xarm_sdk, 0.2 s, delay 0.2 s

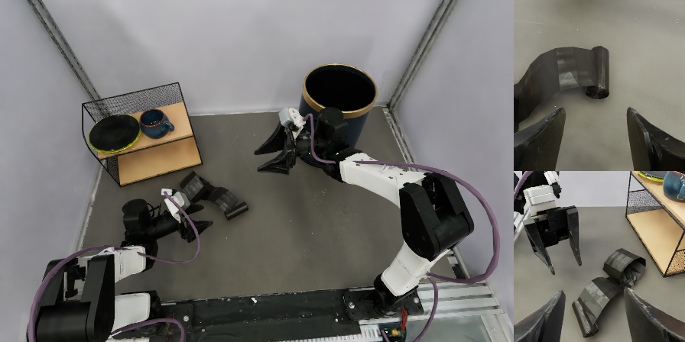R 335 1 252, -6 100 -1, 100 6 -3, 54. L 260 170 95, 45 -87 -17, -88 -47 4, 58. Camera -98 39 858, 55 -4 -84, -7 -100 0
right.set_servo_cartesian([335.4, 1.0, 252.0, -113.2, -88.1, 26.6])
right.set_gripper_position(522)
left.set_servo_cartesian([259.7, 169.8, 94.6, 168.1, -79.8, -50.5])
left.set_gripper_position(559)

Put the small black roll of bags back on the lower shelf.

right.set_servo_cartesian([335.4, 1.0, 252.1, -113.5, -88.3, 26.9])
right.set_gripper_position(531)
left.set_servo_cartesian([282.3, 139.7, 41.3, 166.8, -78.3, -52.0])
left.set_gripper_position(563)
